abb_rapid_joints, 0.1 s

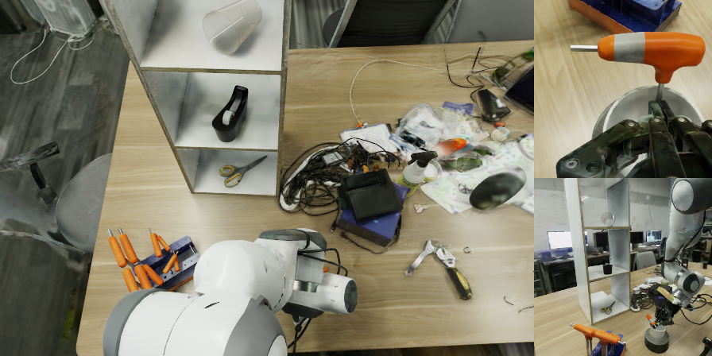R joints 15 34 -34 -138 88 117 16, 434 -17 112, 23 67 -70, 94 -33 0, 4. Camera 225 -68 1155, 46 1 -89, 1 -100 0
MoveAbsJ [14.8,34.5,-33.7,-138.0,88.1,116.6,15.6], vmax, fine, tool0;
g_MoveTo 4.4;

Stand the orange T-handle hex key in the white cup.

MoveAbsJ [15.1,33.8,-33.7,-138.5,88.0,117.3,15.9], vmax, fine, tool0;
g_MoveTo 0.1;
